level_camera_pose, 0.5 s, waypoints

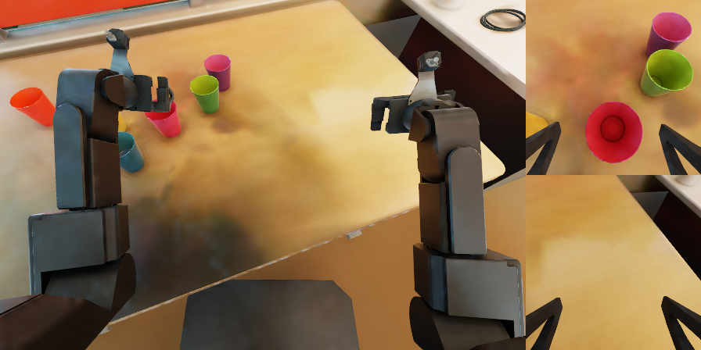R 299 374 385, 9 54 84, 99 -14 -2, 99. L -259 377 420, 7 70 71, 100 -2 -8, 98. Base. Camera 508, 0 87 49, 100 0 0
R575594346509554584599486498099 L435594355507570571600498492098 B500500500

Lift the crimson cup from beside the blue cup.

R575594346509555583599487498099 L436595354507570571600498492100 B500500501
